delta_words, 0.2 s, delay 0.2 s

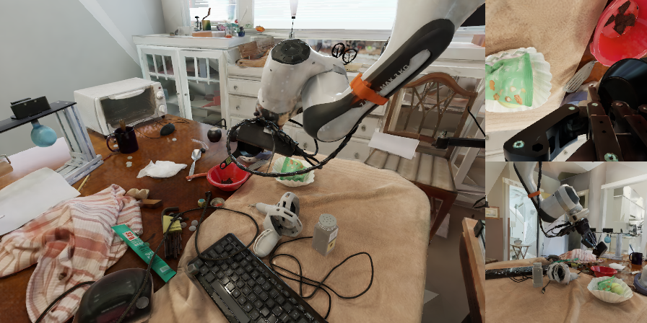R 49 363 672, -10 86 50, -93 -26 25, 6. Camera 533, -1 52 85, 100 3 0

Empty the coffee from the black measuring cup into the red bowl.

R right 27 down 35 near 32 tipnear 20 cw 2 tipleft 7 close 5
